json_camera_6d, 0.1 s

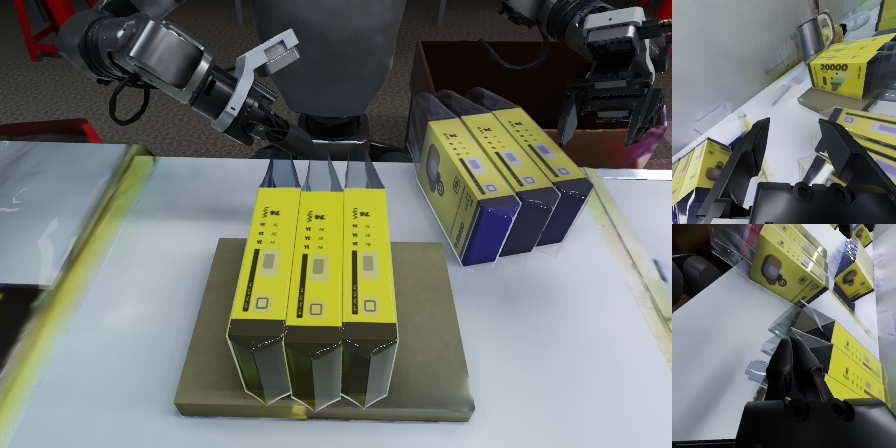R -31 -84 494, 79 41 46, 39 25 -89, 0. L 262 -87 443, -53 74 -42, -72 -13 68, 54. Camera 433, 0 -69 -72
{"right": {"position": [-0.031, -0.084, 0.494], "rotation": [0.481, -0.876, -0.038, 0.389, 0.252, -0.886], "gripper": 0.000}, "left": {"position": [0.262, -0.087, 0.443], "rotation": [-0.447, -0.666, -0.597, -0.722, -0.125, 0.681], "gripper": 0.054}}

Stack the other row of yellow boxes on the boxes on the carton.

{"right": {"position": [0.011, -0.074, 0.511], "rotation": [0.457, -0.888, 0.056, 0.427, 0.164, -0.889], "gripper": 0.000}, "left": {"position": [0.302, -0.113, 0.477], "rotation": [-0.656, -0.592, -0.468, -0.548, -0.054, 0.835], "gripper": 0.055}}
